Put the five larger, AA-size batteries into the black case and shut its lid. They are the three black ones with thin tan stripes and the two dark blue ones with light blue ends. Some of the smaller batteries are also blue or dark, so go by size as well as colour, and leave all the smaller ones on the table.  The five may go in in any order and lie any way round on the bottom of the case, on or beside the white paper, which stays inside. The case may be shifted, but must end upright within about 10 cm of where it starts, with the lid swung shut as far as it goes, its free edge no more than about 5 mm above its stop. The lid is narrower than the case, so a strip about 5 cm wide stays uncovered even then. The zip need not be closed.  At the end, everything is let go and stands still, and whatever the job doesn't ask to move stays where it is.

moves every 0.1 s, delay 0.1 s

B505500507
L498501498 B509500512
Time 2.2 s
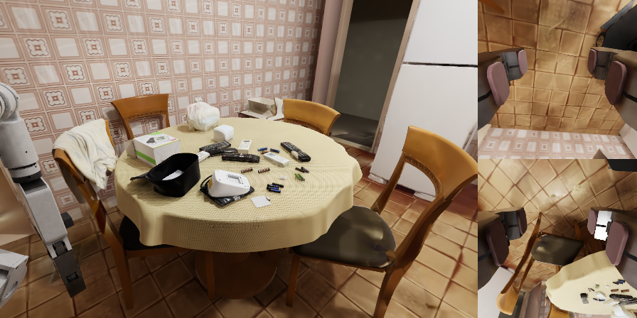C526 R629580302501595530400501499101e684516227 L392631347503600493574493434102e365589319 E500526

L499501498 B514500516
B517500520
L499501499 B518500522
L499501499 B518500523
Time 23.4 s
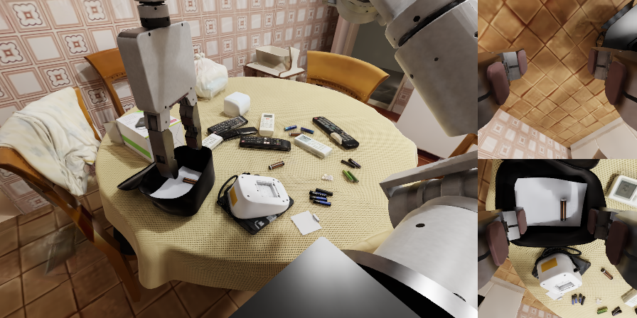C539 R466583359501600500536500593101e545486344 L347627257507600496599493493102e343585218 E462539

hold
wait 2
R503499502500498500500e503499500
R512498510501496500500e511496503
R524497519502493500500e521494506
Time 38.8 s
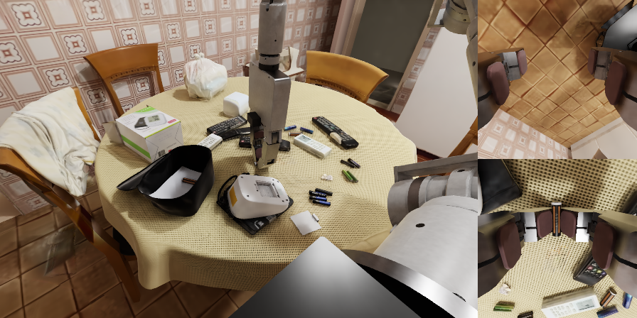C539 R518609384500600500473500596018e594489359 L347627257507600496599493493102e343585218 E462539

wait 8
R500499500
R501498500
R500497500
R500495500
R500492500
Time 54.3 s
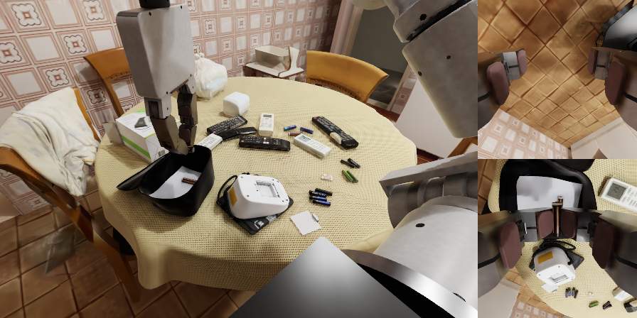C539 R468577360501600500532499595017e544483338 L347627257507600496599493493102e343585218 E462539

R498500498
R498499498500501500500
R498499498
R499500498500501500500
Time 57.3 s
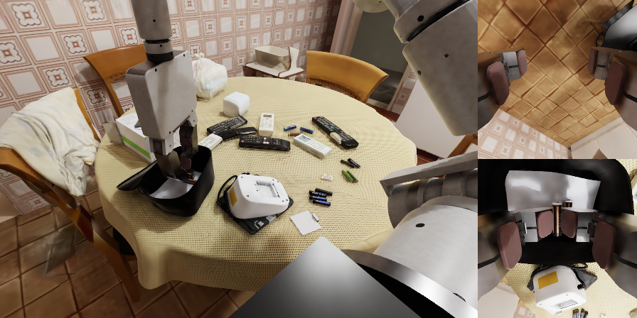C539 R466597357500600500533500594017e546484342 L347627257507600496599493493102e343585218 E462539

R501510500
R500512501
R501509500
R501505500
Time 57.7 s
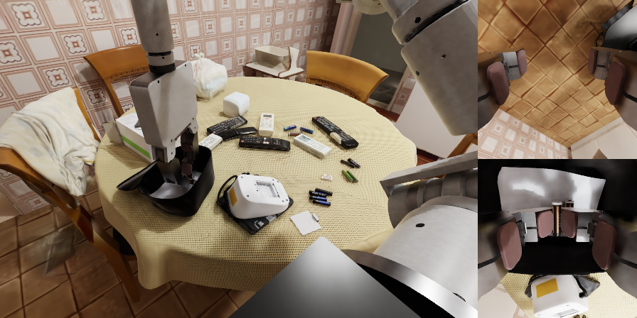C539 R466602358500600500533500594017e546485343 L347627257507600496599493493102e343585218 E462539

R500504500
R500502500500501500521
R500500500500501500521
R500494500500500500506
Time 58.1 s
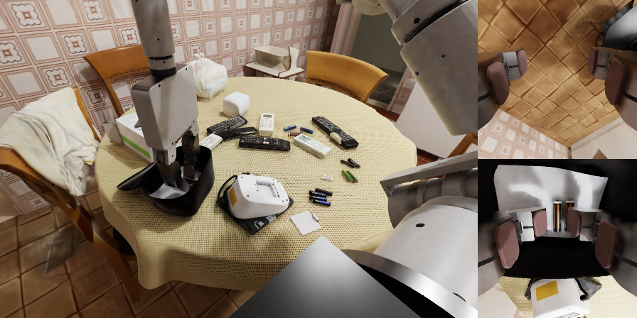C539 R466603358501600500534500594036e546485343 L347627257507600496599493493102e343585218 E462539

R500489499
R499486499
R499486499500500501505
R499486499500500501509
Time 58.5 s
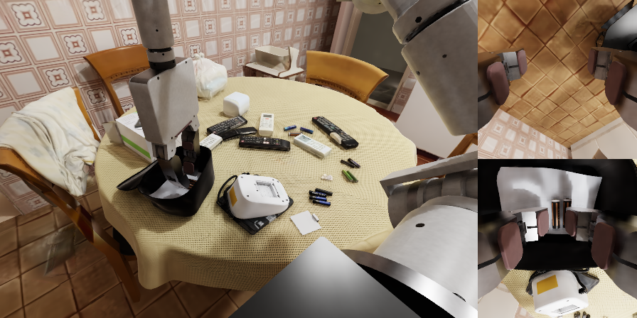C539 R466599358501600500535500594037e546485342 L347627257507600496599493493102e343585218 E462539

R499485499
R499485499500499500510
R499486499500499500516
R499486499500500500510
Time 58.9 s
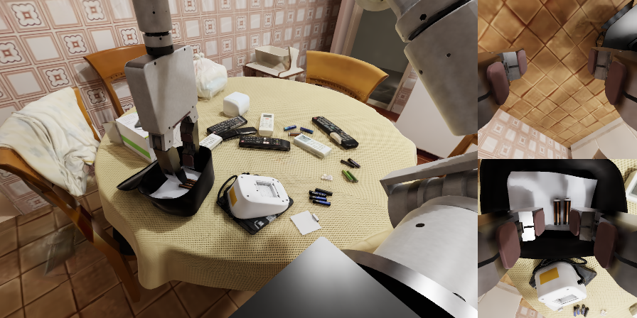C539 R466593358500600500535500594046e546484341 L347627257507600496599493493102e343585218 E462539

R499486499500500500514
R499486499500499500514
R499486499500499500519
R499486499500500500537
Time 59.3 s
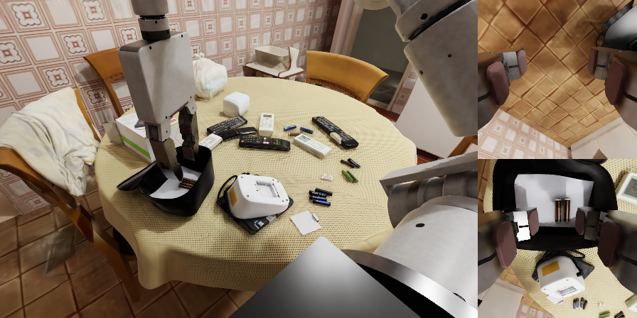C539 R466588357501600500535500594066e545483340 L347627257507600496599493493102e343585218 E462539

R499486500500500500537
R499492500500499500512
R499497500
hold
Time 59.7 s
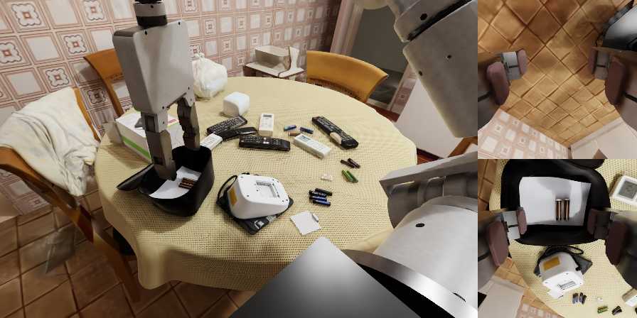C539 R466583357501600500535500594101e544483338 L347627257507600496599493493102e343585218 E462539

hold
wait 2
R501500502e503499501
R504499510500498501500e506499504
R507497520501496501500e510500509
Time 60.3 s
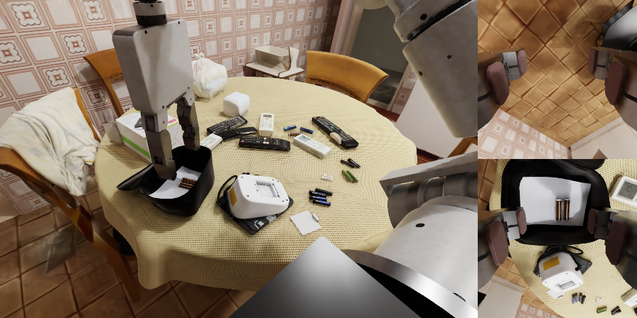C539 R466583357500600500533500594101e544483339 L347627257507600496599493493102e343585218 E462539

R512496530501494501500e513501513
R516496537500492502500e516502516
R521496545500491502500e521503519
R528497552501491502500e523505522
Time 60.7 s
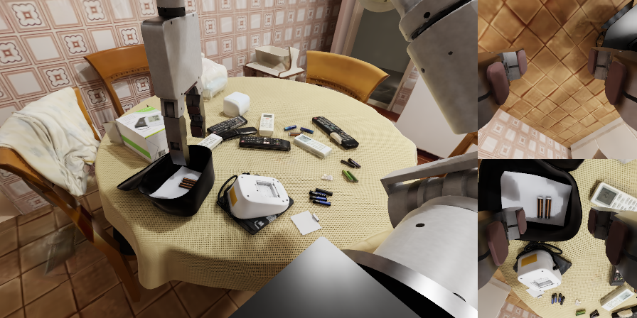C539 R471581370498600500522500598101e550484344 L347627257507600496599493493102e343585218 E462539

R533498555501490502500e526506523
R539500557501489501500e528507523
R545503558501489501500e529509523
R550506557501488500500e531510523
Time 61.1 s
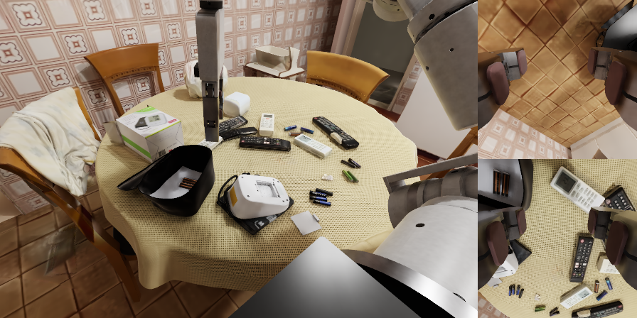C539 R486581394496600502505498600101e560487354 L347627257507600496599493493102e343585218 E462539

R555508556501488500500e531511522
R558510551500489500500e532512520
R561512547500490499500e532513518
R561514541500490498500e530513516
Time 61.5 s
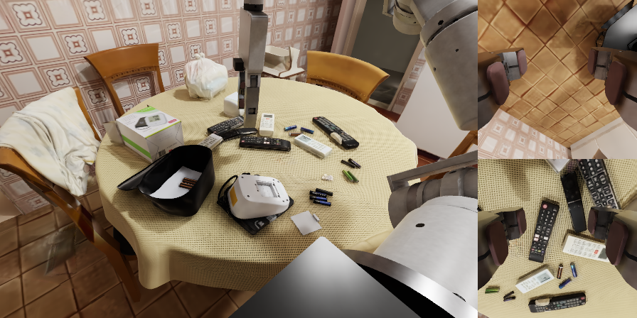C539 R506583415496600503488497599101e572490361 L347627257507600496599493493102e343585218 E462539

R560515535499490498500e529513513
R558515530499491499500e528512511
R553515524499493499500e527511509
R547513518499494499500e522510507
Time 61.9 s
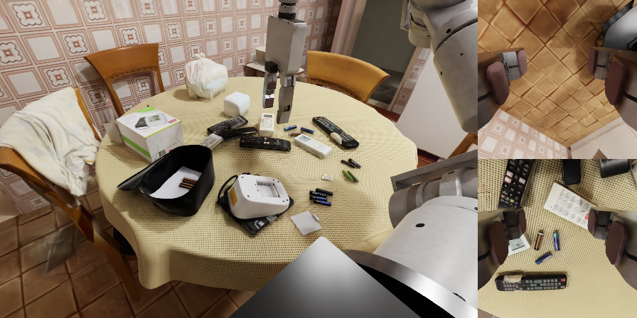C539 R534590431499600501471498596101e585496368 L347627257507600496599493493102e343585218 E462539

R538511513499495499500e517508505
R528508509499496499500e511506504
R516505505e506504503
R506502502e502502501
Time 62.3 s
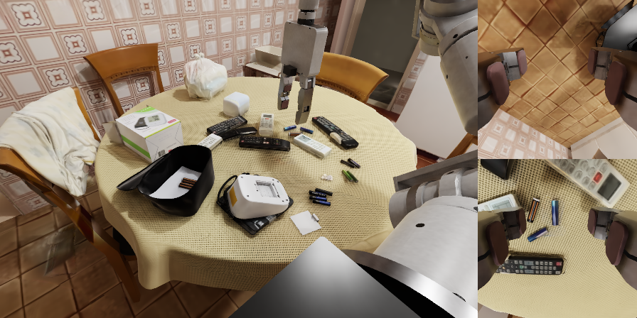C539 R548594437500600500464500593101e592499370 L347627257507600496599493493102e343585218 E462539

hold
hold
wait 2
R500506499500500500460
R500512498500499500460
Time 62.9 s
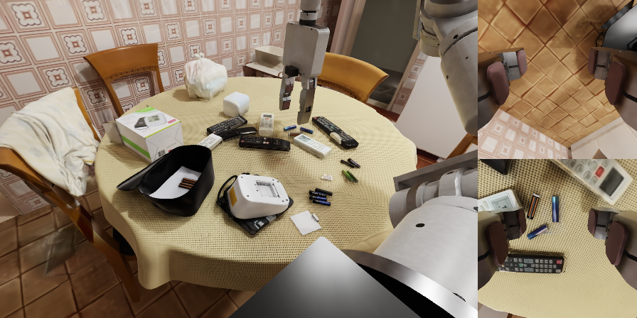C539 R549595437500600500463500593077e592499370 L347627257507600496599493493102e343585218 E462539

R500509498500499500480
R500509498500500500471
R500512499
R501509499500500500509
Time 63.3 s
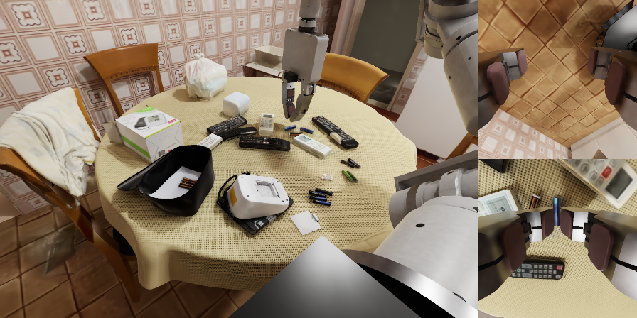C539 R549599436500600500462500592029e595500370 L347627257507600496599493493102e343585218 E462539

R501509499
R500513499
R500510499499500500507
R500508499
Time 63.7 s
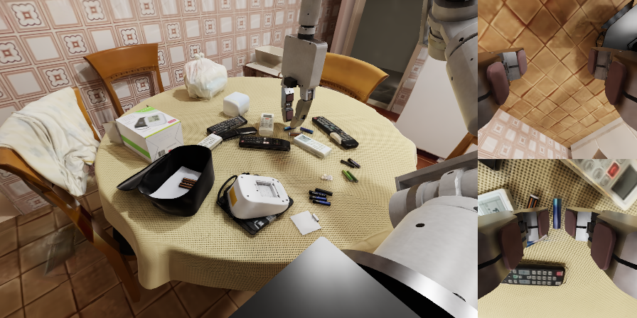C539 R549603436500600500462500592034e597501370 L347627257507600496599493493102e343585218 E462539

R500510500
R501508500500501500505
R501506499500501500507
R500506499
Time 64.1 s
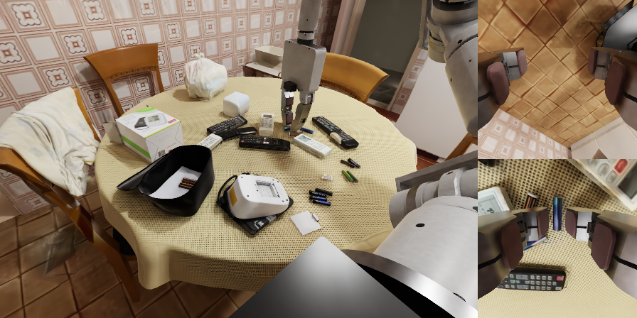C539 R549607436500600500462500592034e597502371 L347627257507600496599493493102e343585218 E462539

R500505500
R500503500500500500508
R500502500
R500502500
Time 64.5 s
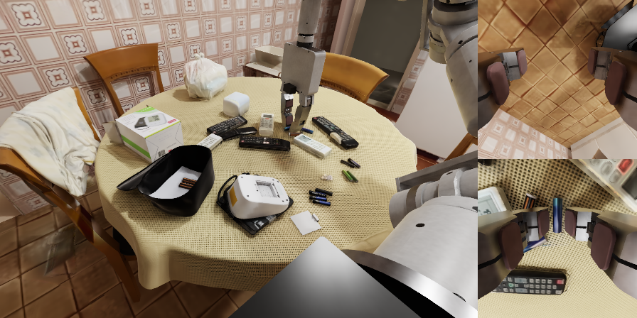C539 R549608436500600500462500592029e598502371 L347627257507600496599493493102e343585218 E462539

R500501500500501500507
R501501500500501500505
R501500500500500499485
R500500500500500499489
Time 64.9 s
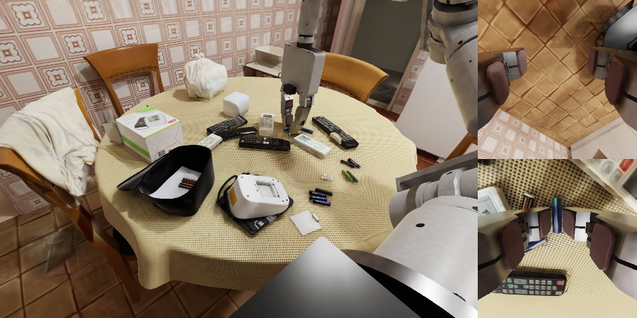C539 R549609436500600500462500592024e598503371 L347627257507600496599493493102e343585218 E462539

hold
hold
hold
hold
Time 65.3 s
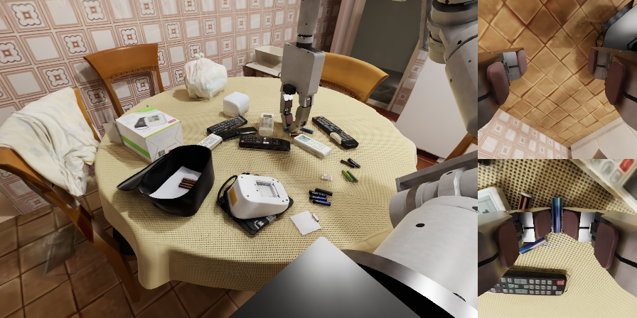C539 R549609436500600500462500592018e598503371 L347627257507600496599493493102e343585218 E462539

R500500500500500500508
hold
hold
R500500500500500500506
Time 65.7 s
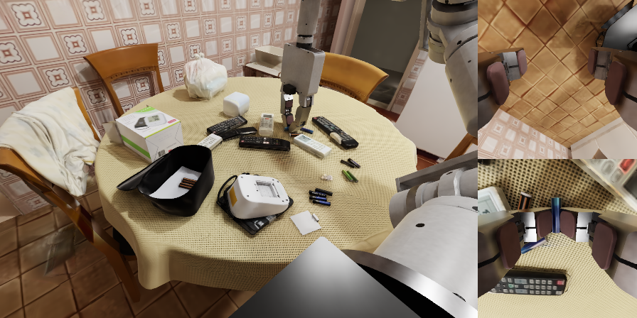C539 R549609436500600500462501592018e598503371 L347627257507600496599493493102e343585218 E462539

hold
hold
R500500500500500500506
hold
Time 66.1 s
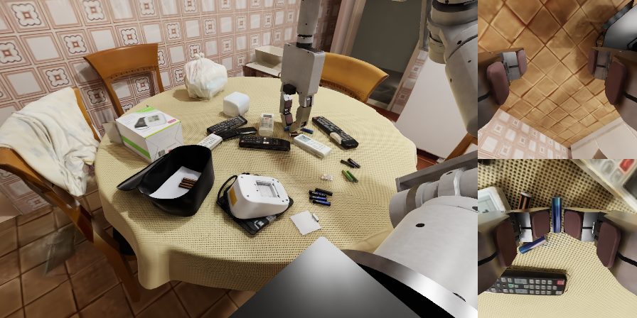C539 R549609436500600500462501592017e598503371 L347627257507600496599493493102e343585218 E462539

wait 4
R500499500
R500498500
R500496500
R500495500
R500493500
R500490500
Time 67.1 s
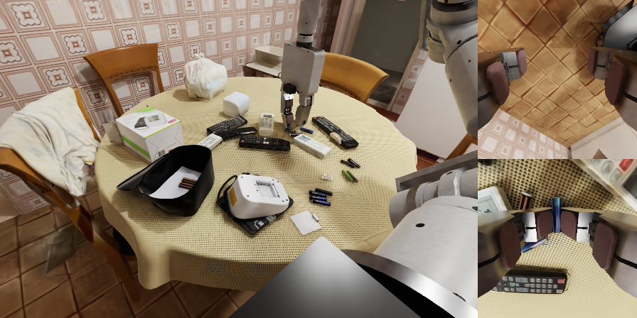C539 R549608436501600499462501593017e597502371 L347627257507600496599493493102e343585218 E462539

R499489500
R499489500
R500489501
R500489501
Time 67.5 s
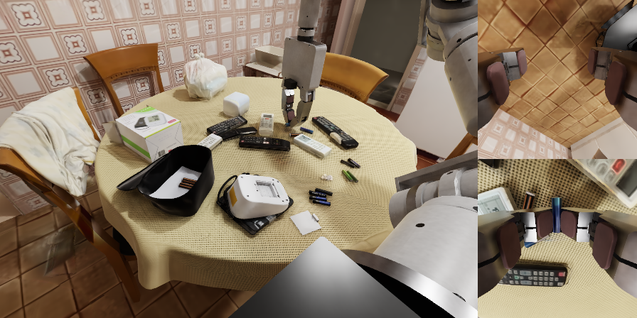C539 R550604436501600499463501593017e596501371 L347627257507600496599493493102e343585218 E462539

R499494500
R499498500
hold
hold
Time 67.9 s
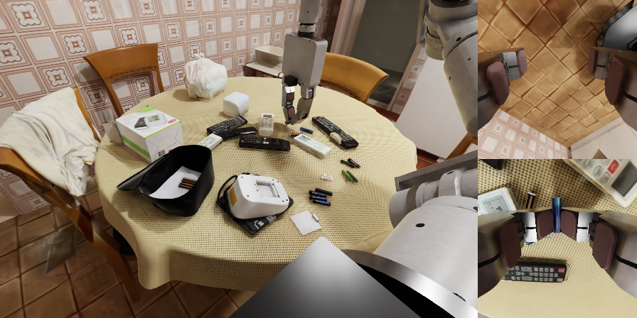C539 R550602436501600500463501593017e595501370 L347627257507600496599493493102e343585218 E462539

R495498499500501500500
R490496497
R487495496500502500500
R487495496500503500500
R487496496
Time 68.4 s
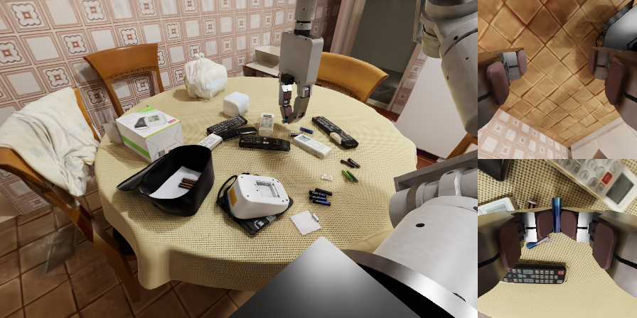C539 R547600435501600500464501593017e593500370 L347627257507600496599493493102e343585218 E462539

R488496496501502501500
R488496496
R487495495500502500500
R487496495500503500500
